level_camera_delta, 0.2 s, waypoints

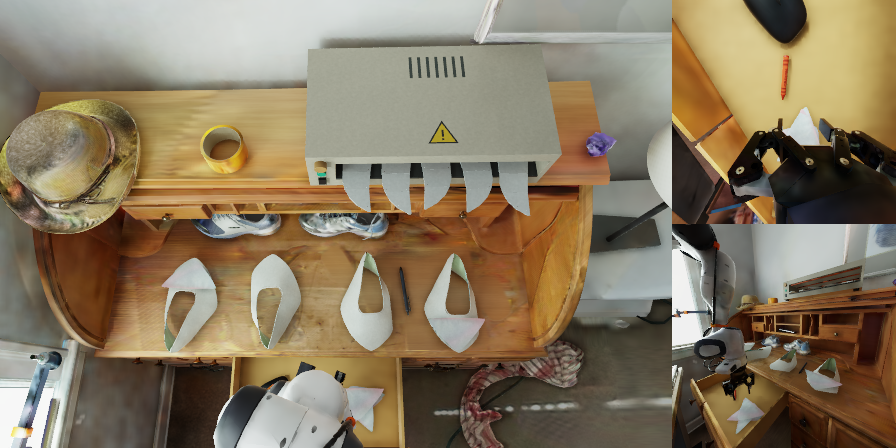R -38 1374 -18, 2 100 -1, 35 0 94, 67. Camera 1435, -2 94 34, 100 2 0

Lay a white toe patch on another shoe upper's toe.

R510516509500500502501
